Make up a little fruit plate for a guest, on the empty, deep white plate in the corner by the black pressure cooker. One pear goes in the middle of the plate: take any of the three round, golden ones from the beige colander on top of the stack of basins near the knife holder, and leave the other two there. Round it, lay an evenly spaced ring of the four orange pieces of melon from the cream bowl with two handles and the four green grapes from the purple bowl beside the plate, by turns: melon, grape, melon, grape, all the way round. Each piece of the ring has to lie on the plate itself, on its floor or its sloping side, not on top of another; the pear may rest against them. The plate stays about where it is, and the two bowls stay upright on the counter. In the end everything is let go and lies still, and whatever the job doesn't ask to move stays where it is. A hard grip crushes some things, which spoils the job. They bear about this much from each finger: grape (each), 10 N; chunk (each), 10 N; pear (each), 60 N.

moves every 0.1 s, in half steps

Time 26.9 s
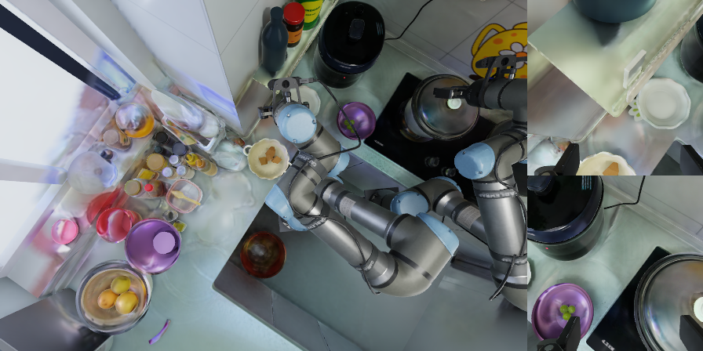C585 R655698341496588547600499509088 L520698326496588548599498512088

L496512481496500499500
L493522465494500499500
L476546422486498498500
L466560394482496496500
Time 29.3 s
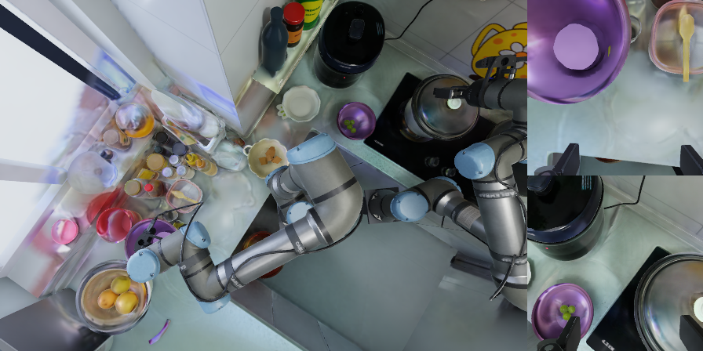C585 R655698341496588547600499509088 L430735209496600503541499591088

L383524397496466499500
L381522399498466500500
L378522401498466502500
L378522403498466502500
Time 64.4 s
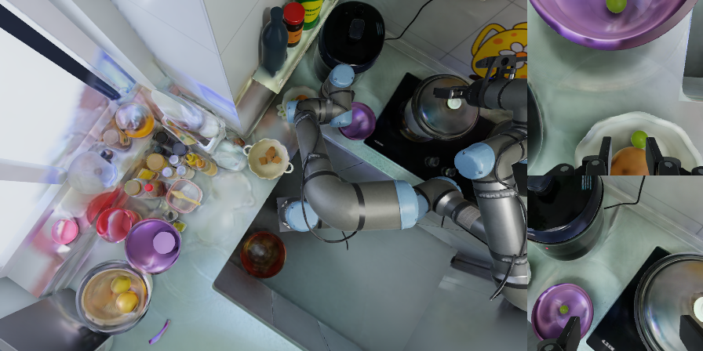C585 R655698341496588547600499509088 L574776356501600507452507412034

L643518441501504508500
L644518439501502508500
L629518445501502508500
L614518451499502506500
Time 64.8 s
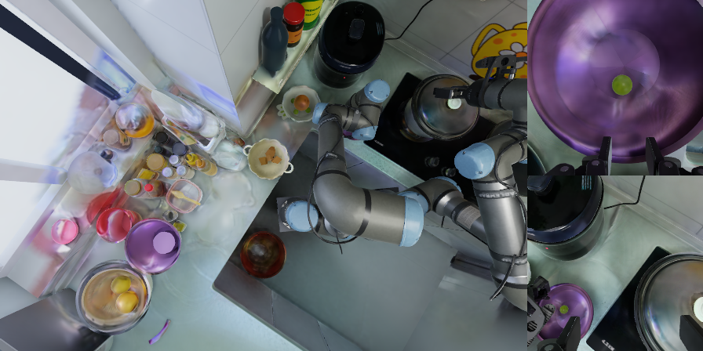C585 R655698341496588547600499509088 L599779346497600507450505413034

L579512468
L554510477
L521506491
L508502497
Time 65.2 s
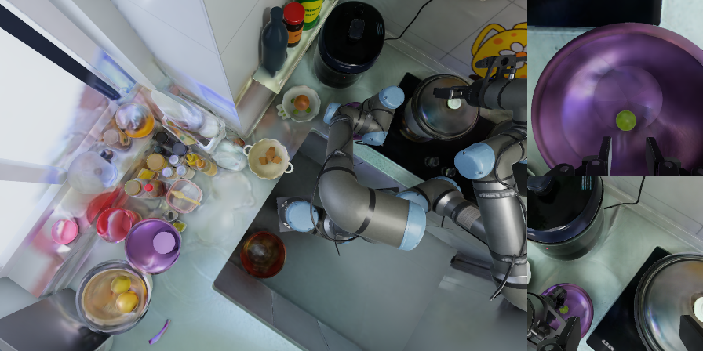C585 R655698341496588547600499509088 L608780342496600507450504414034

hold
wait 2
L498518502500502502500
L497536504
L495566503498502500500
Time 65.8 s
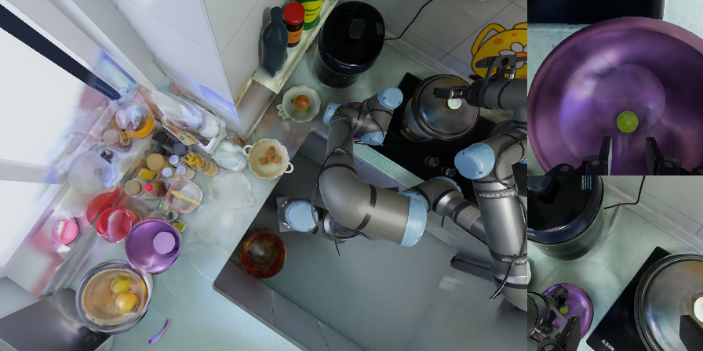C585 R655698341496588547600499509088 L608784343495600507449504414034

L495580503
L495580503
L497566504
L498544502
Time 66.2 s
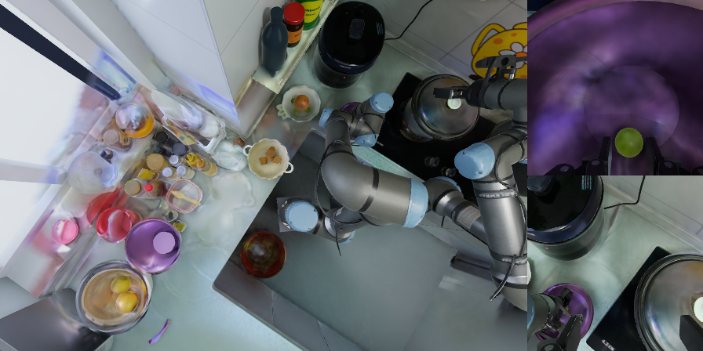C585 R655698341496588547600499509088 L607797343496600506449503414034

L498528500
L500512498
L500508498
L500504498498502500492
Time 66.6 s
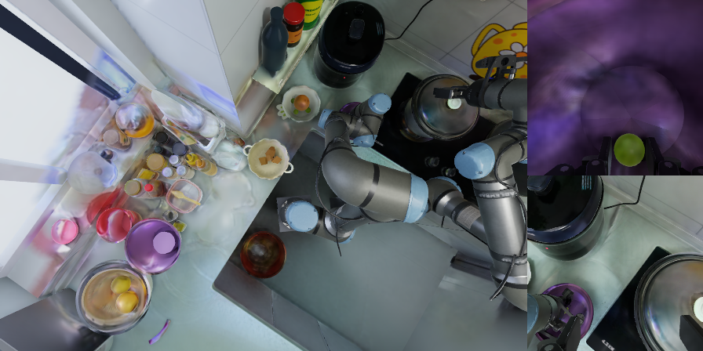C585 R655698341496588547600499509088 L607799344496600506449503414033

L500504498498502500492
L500502498498502500493
hold
hold
hold
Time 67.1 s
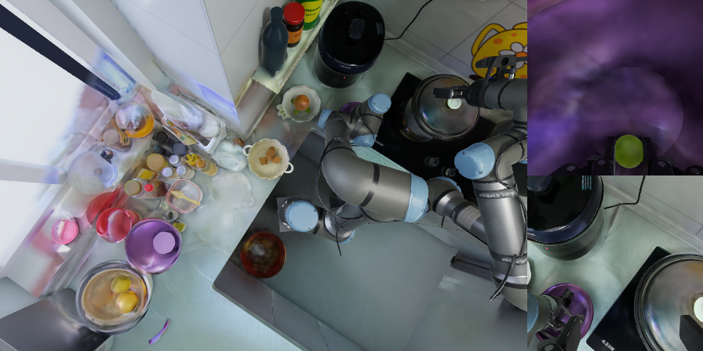C585 R655698341496588547600499509088 L607799343496600506448503414026

L500502500500500500510
L500502500500500500510
L500500500500498500510
hold
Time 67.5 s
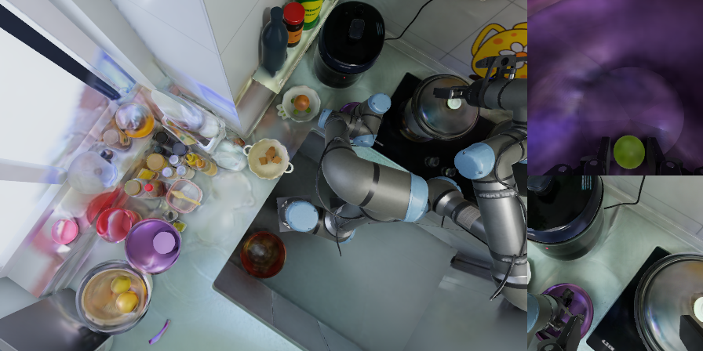C585 R655698341496588547600499509088 L607800343496600505449503414036

hold
hold
hold
L500500502500502500489
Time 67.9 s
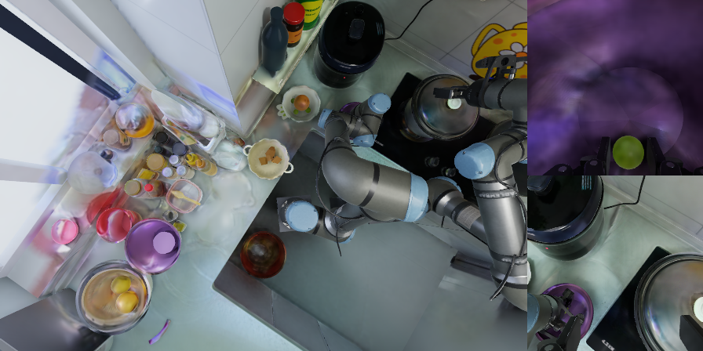C585 R655698341496588547600499509088 L607800343496600505449502414036

L500500502500502500489
L500500502500500500489
hold
hold
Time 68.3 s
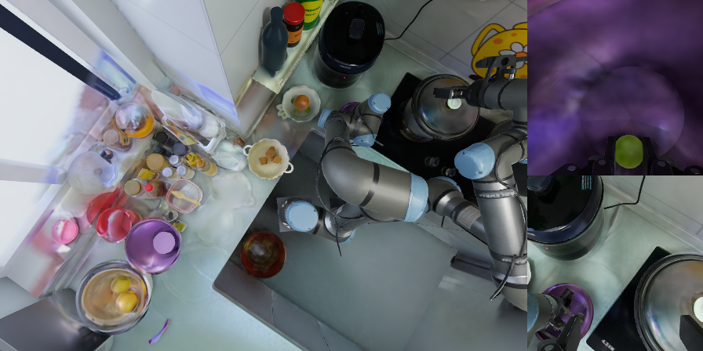C585 R655698341496588547600499509088 L607799343496600506449503414025

hold
hold
L500488498
L500478498
L503446496
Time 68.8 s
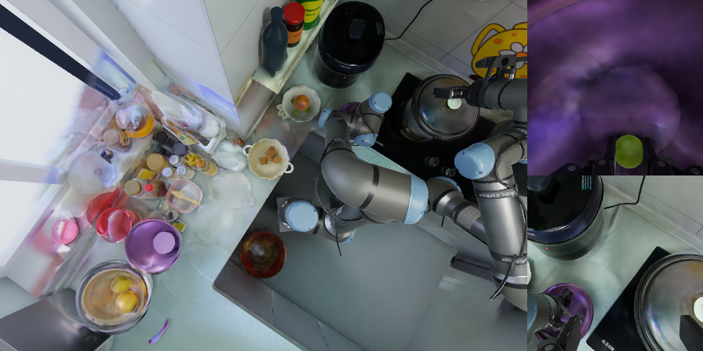C585 R655698341496588547600499509088 L607797343496600505449502414025

L505424497
L505424497
L503444496
L502472498
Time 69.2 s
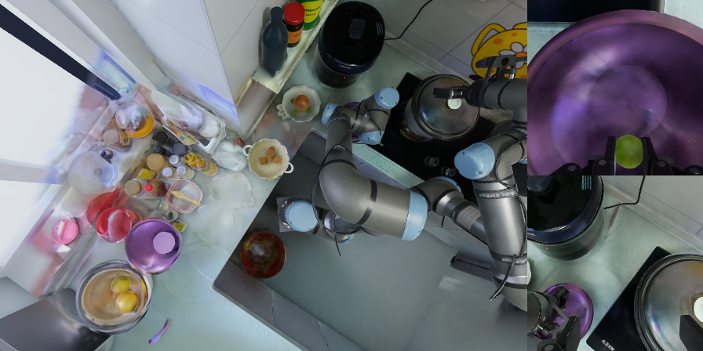C585 R655698341496588547600499509088 L608786342496600505449502414025

L502486500
hold
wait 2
L498482500500502500500
L498464500500504500500
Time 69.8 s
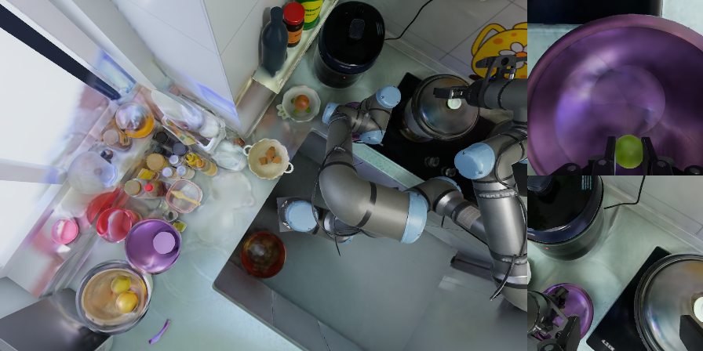C585 R655698341496588547600499509088 L608783342496600505448502414025

L473446521500528500500
L450442540498548502500
L416464567496576501500
L402488580494590503500
